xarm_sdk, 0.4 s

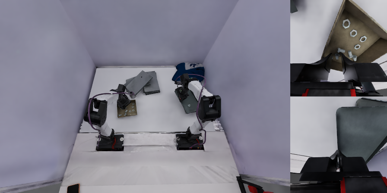R 300 -267 89, 11 8 -99, 30 -95 -4, 2. L 276 228 22, 14 -19 -97, -80 -61 1, 34. Camera -167 40 969, 50 -1 -87, -1 -100 0
right.set_servo_cartesian([299.8, -266.6, 88.8, -177.5, -7.3, 17.2])
right.set_gripper_position(17)
left.set_servo_cartesian([276.5, 227.8, 22.3, 179.7, -13.9, -52.7])
left.set_gripper_position(324)

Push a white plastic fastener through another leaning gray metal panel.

right.set_servo_cartesian([328.7, -289.8, 88.2, -179.7, -8.6, 12.1])
right.set_gripper_position(0)
left.set_servo_cartesian([276.5, 227.8, 22.3, 179.7, -14.0, -52.7])
left.set_gripper_position(316)
